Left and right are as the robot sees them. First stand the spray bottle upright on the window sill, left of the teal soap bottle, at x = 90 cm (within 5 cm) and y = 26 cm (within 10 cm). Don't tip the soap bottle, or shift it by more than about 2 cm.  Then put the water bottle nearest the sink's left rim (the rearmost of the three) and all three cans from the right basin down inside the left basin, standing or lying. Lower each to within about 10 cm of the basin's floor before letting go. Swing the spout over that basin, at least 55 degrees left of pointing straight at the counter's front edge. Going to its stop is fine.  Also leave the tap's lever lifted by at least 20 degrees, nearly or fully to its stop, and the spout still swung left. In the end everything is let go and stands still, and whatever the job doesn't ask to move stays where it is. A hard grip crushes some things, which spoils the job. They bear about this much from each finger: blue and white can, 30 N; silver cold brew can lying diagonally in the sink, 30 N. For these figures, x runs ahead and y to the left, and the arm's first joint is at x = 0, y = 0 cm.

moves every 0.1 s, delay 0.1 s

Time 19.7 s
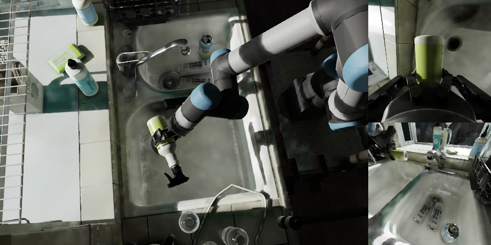C572 R478747316447578469579560515063

R444444473447535512490
R441452472445533511490
R439460470444530509490
R438466469442527508490
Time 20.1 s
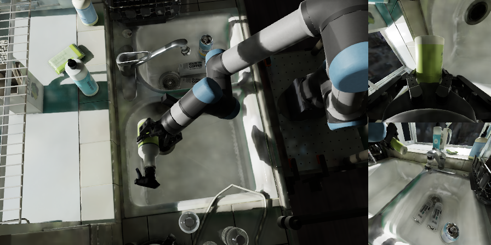C572 R466736309431559457572563471063

R438471468440522506490
R438474466439518505490
R434477463437513504490
R430479460437510504490
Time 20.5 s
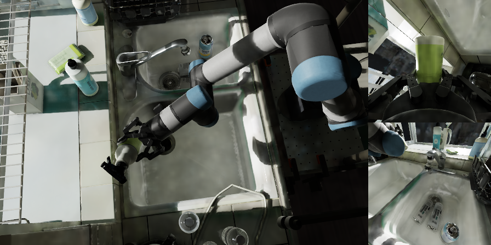C572 R450728301420531449560541431063

R423488455445506503490
R417497450453503503490
R423510453468501502490
R430521456480500501490
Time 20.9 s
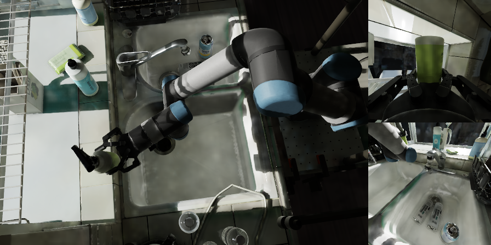C572 R429725289416504445555506417063

R450527468489500500490
R467530479495500500490
R481525488
R490518494
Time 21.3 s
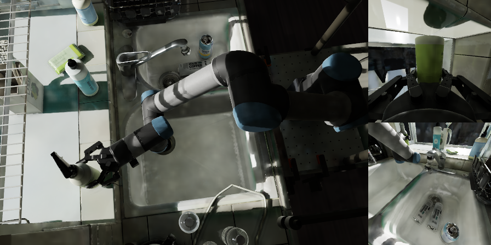C572 R420730283416500445555500416063

R495512497
R497508499
R498506500
R499504500
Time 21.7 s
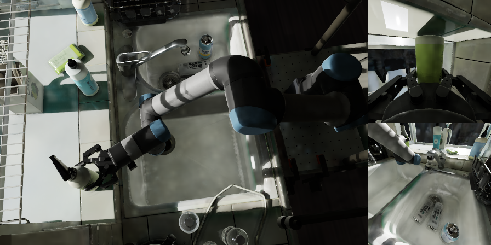C572 R419733282416500445555500416063

R499502500
R500501501
hold
hold
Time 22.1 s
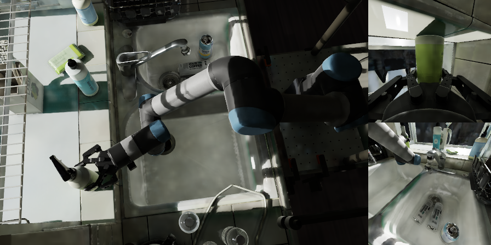C572 R419733282416500445555500416063

R501501500500500500522
R501500500500500500522
R501500500500500500522
R500500500500500500522
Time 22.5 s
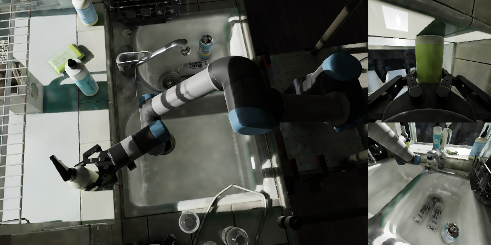C572 R419733282416500445555500416066

R500500500500500500519
hold
hold
hold
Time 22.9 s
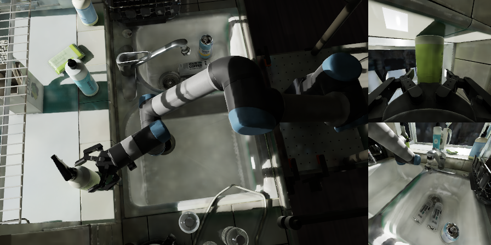C572 R419733282416500445555500416085

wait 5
R510498507
R520497513
R542491522504500499500
R561485529507500498500
R576474521521499493500
R585466510533497490500
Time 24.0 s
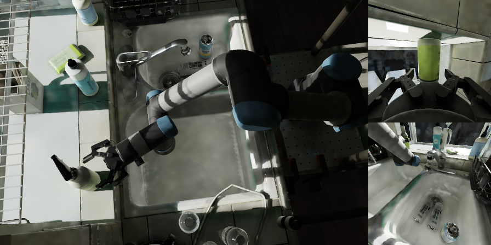C572 R431731288417506445555504417085

R589459498544494486500
R591456488552490483500
R593455482555486481500
R594455479556482480500
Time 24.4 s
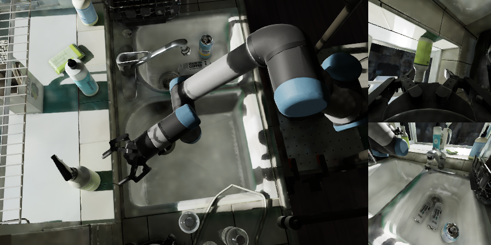C572 R449723286421534449560525424085

R594458475555477478500
R593460473553473477500
R590466466551470475500
R587470461549467474500
